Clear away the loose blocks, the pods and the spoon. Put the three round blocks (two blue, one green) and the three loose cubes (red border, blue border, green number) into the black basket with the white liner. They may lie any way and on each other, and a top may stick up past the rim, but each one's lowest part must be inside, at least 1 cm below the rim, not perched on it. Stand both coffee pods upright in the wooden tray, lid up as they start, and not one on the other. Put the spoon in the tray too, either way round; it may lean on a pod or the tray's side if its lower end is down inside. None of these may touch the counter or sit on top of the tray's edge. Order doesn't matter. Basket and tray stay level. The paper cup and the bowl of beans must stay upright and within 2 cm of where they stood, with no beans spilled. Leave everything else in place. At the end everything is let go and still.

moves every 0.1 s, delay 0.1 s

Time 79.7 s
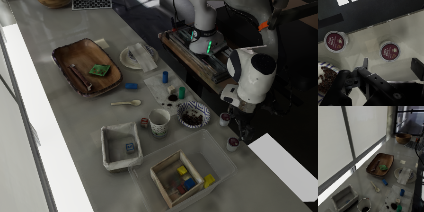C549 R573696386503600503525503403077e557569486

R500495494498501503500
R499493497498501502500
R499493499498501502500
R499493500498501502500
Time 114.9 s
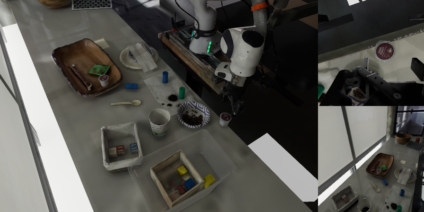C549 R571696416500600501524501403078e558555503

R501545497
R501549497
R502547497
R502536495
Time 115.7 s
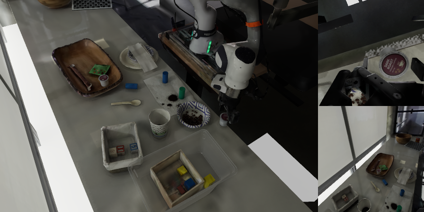C549 R571713417502600501524501403078e558562494

R502506492
R502506493500500501460
R501506493500500501460
R501506493500500501460
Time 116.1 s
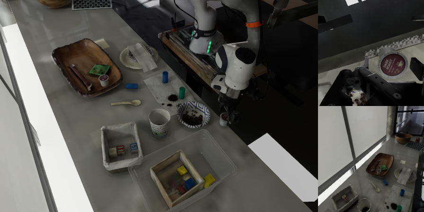C549 R571713416501600501524501403070e558562493

R501506494500500501460
R501505495500500500460
R501504498501500500460
R500504499501500500460
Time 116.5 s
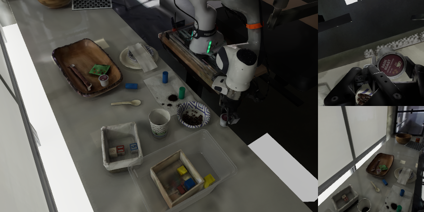C549 R571714415501600501524500403051e558563492

R500504500501500500460
R499504501
R499504501
R499504501
R497494500
R496484500
R482466494
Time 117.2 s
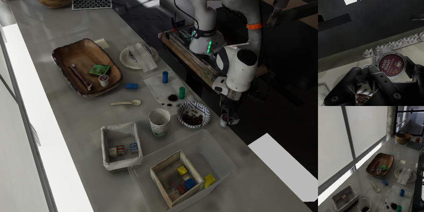C549 R571713414501600500524500403051e558563492

R469450489
R450439484
R438434483
R431439486
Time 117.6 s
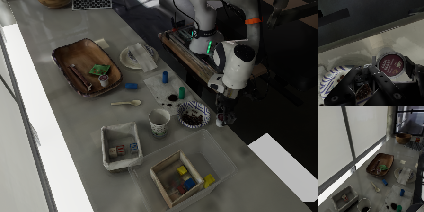C549 R564706409499600500523500403051e557560495

R428445489502499498490
R427453496502498497490
R426459501502498497490
R426464513502498496490
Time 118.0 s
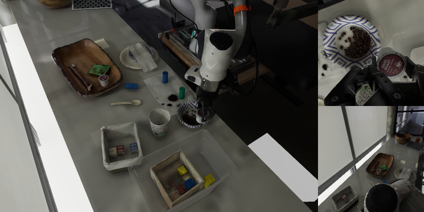C549 R537689402497600500522501403051e550557501

R427467523502498496490
R431471537501498496490
R434474547501498496490
R439477557501498496490
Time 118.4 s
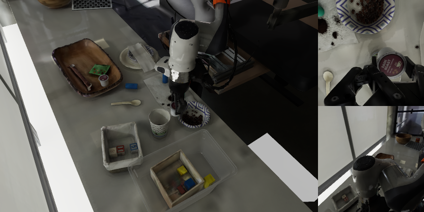C549 R511682407497600501522502403051e544555505

R444481564500498496490
R448483569500498495490
R450485572500498495490
R451486571499498496490
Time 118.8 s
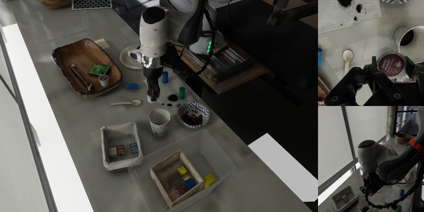C549 R488678422497600502522503403051e540553512

R451487570499498496490
R450488566498498496490
R449489562498498496490
R446490558498498496490
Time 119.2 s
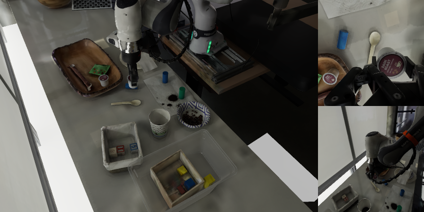C549 R467676442497600503522504403051e537551518

R444490555498498496490
R441491550498498496490
R438493546498498496490
R436498544498498496490
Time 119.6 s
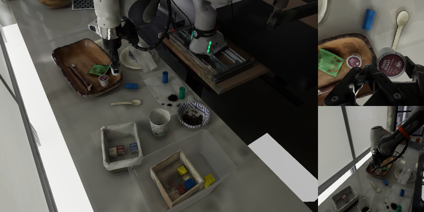C549 R447674460497600503522504403051e533551522

R434502543498498495490
R435508545498498495490
R435512547498498496490
R439519550498498496490
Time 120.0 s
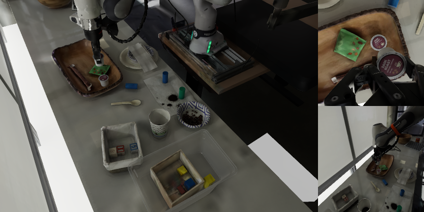C549 R426675476498600503522504403051e524555521

R443524552498498496490
R449530554497498496490
R453535555496498497490
R460539551496498497490
